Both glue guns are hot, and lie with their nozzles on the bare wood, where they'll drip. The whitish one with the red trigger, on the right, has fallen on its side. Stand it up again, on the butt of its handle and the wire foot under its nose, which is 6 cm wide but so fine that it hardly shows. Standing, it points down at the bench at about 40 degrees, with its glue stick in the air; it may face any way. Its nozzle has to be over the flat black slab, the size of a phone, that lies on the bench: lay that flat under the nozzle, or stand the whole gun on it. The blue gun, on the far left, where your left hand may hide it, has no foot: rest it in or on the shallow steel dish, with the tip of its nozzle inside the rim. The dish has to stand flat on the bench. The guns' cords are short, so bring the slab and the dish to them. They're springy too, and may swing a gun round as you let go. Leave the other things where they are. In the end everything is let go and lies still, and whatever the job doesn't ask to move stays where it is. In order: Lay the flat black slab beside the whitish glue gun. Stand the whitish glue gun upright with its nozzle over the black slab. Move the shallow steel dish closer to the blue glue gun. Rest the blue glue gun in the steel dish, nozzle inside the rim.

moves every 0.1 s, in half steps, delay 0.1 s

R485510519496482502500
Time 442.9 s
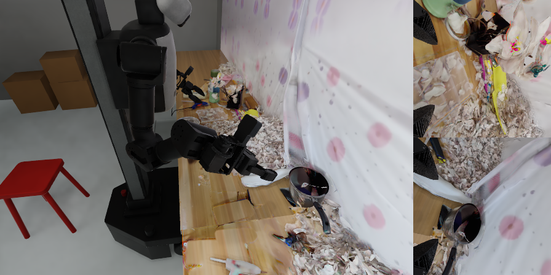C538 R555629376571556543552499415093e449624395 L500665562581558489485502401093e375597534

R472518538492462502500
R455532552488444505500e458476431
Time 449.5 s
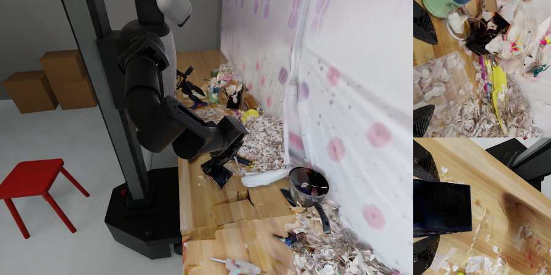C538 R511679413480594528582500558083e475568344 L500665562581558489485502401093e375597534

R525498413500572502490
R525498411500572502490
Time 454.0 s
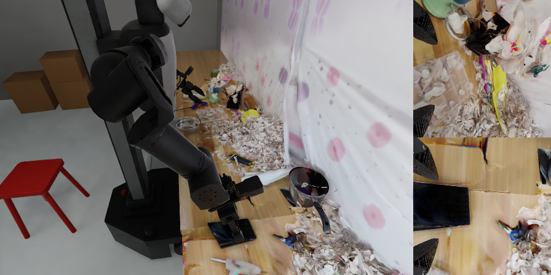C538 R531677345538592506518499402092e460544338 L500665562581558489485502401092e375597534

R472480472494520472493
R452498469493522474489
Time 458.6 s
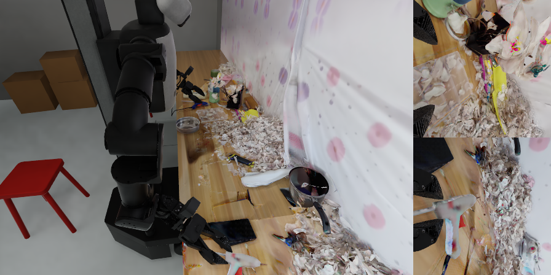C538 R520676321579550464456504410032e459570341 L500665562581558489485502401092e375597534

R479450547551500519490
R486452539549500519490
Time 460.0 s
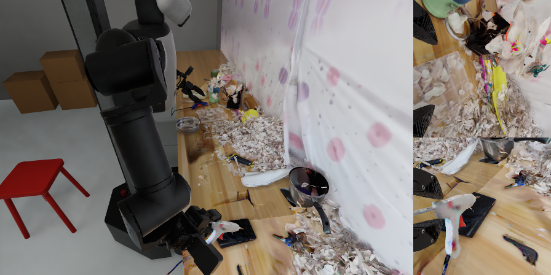C538 R510661340545576548440565453032e463536340 L500665562581558489485502401092e375597534

R502500498533500514490
R504510498529500510490
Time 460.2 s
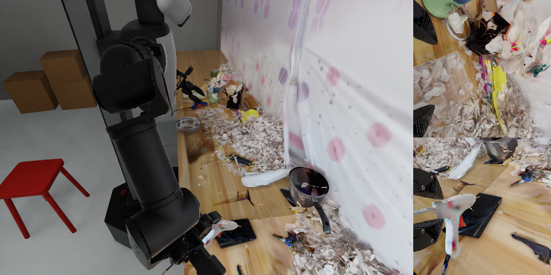C538 R509661341540571557436567462032e464545339 L500665562581558489485502401092e375597534

R510520497524502507490
R514512499512502503490
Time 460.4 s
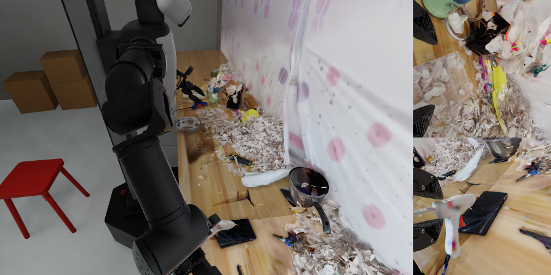C538 R507662341536567565433567468032e465557339 L500665562581558489485502401092e375597534

R522500497502504496490
R510494497
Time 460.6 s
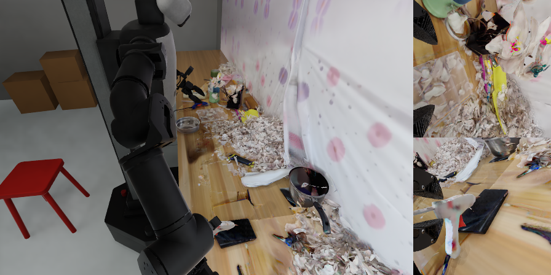C538 R509664341536565567432568471032e466564340 L500665562581558489485502401092e375597534

hold
hold
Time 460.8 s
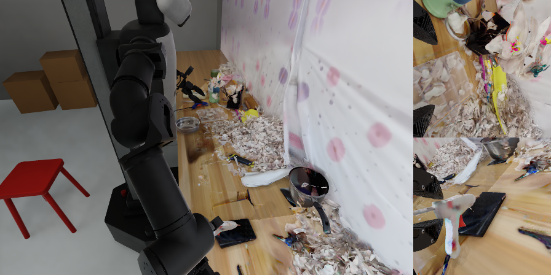C538 R510663341537565566433568471032e466564340 L500665562581558489485502401092e375597534

hold
R498506502
R498512504502498500490
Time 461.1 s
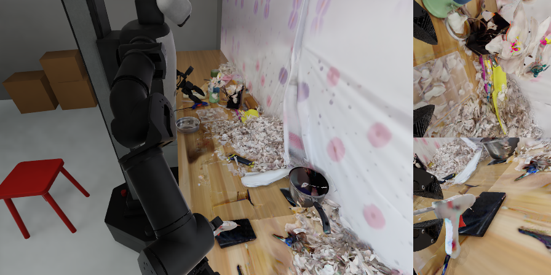C538 R510663341537565566433568471032e466564340 L500665562581558489485502401092e375597534

R498514504
R508510506504502498490
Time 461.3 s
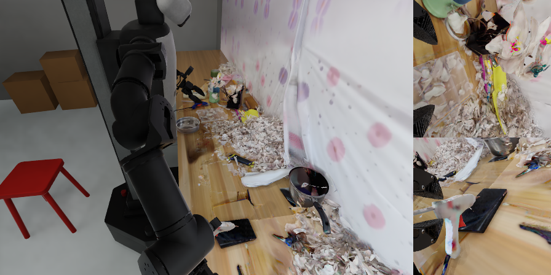C538 R508665341536565567432567471032e466565340 L500665562581558489485502401092e375597534

R506506502502502498522
R504506504502500500522
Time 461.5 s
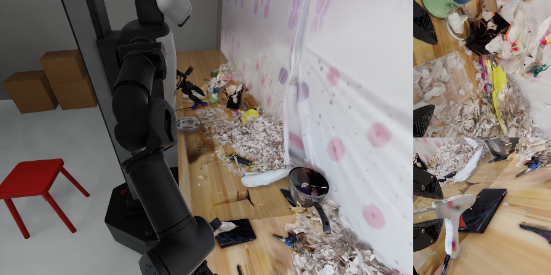C538 R509665341536564567432568472033e466567341 L500665562581558489485502401092e375597534

R502504504502500500520
R508498500500500498509
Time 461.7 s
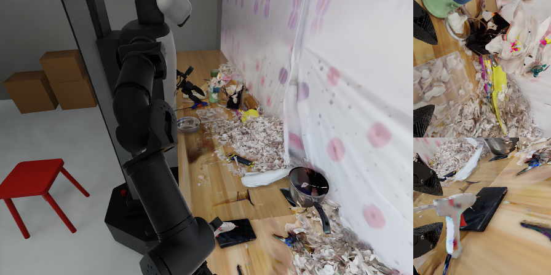C538 R508666341536564568432568472048e467568341 L500665562581558489485502401092e375597534

R506500500
hold
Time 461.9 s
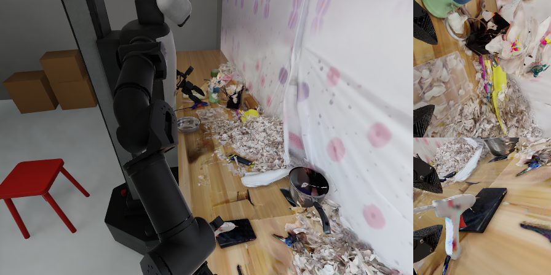C538 R509666341536564568432568472053e467569341 L500665562581558489485502401092e375597534

hold
hold
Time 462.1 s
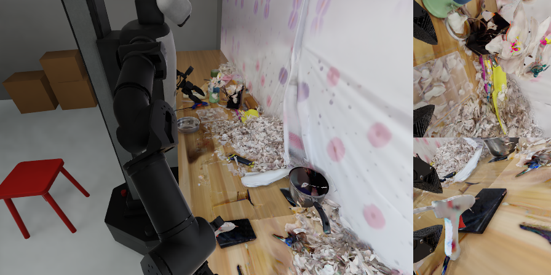C538 R509666342536564568433568472053e467568341 L500665562581558489485502401092e375597534

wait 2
R489482481
R480466465
R475454448
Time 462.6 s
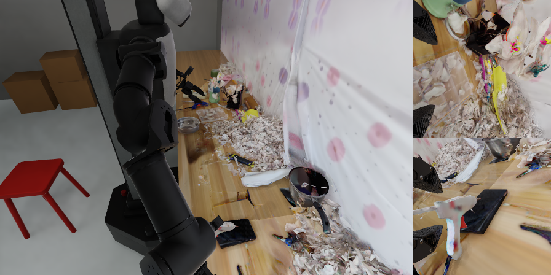C538 R508664340536563568433568472053e467568341 L500665562581558489485502401092e375597534

R473452446
R477460455
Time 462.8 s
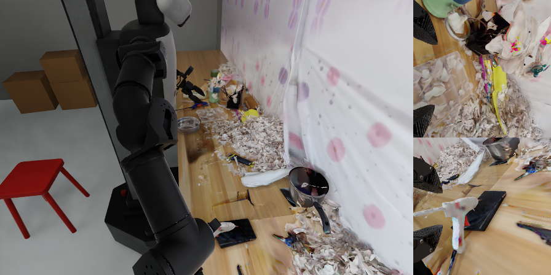C538 R505659335536564568433568472053e467567341 L500665562581558489485502401092e375597534

R484470465
R491484481
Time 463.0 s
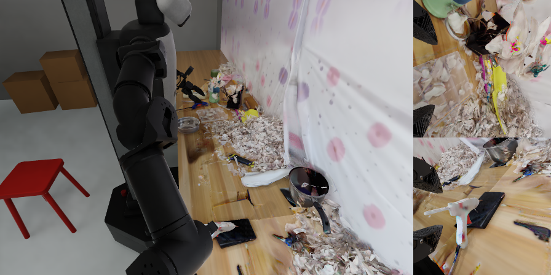C538 R503655330536564568433568472053e467567341 L500665562581558489485502401092e375597534

R498496494
hold
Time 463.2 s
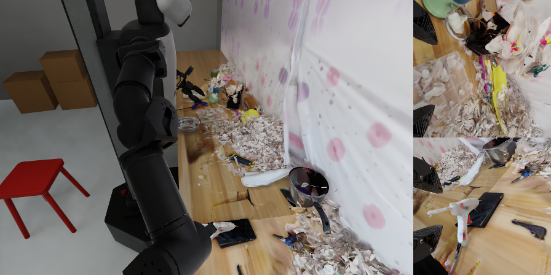C538 R502654329536564568433568471053e468567341 L500665562581558489485502401092e375597534

hold
hold
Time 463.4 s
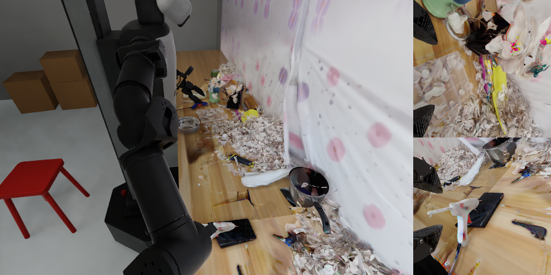C538 R502654329536564568433568471053e468567341 L500665562581558489485502401092e375596534

L485502485506520504495
L468502472512540507495
L450506465517556511489e482434603
